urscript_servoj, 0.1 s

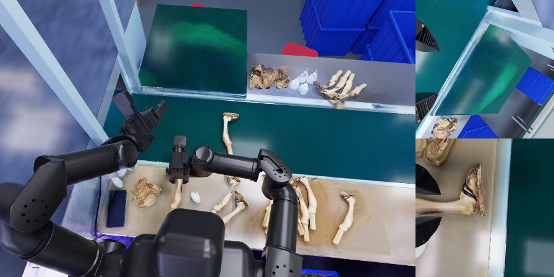R joints -83 -12 90 -95 -169 11 -83, 360 100 67, -2 8 -100, 7 -99 -8, 29. L joints -173 24 -162 -134 -165 -26 16, 550 188 341, 85 -6 -53, 23 -86 46, 56. Camera -5 -37 1158, 47 2 -88, 8 -100 2
servoj([-1.4455, -0.2059, 1.5637, -1.6636, -2.9562, 0.1944, -1.4502]) # right
rq_move(176) # right
servoj([-3.0223, 0.4109, -2.8346, -2.3318, -2.8820, -0.4598, 0.2730]) # left
rq_move(105) # left

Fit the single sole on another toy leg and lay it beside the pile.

servoj([-1.4986, -0.2120, 1.5687, -1.6793, -3.0037, 0.1800, -1.4470]) # right
rq_move(174) # right
rq_move(100) # left
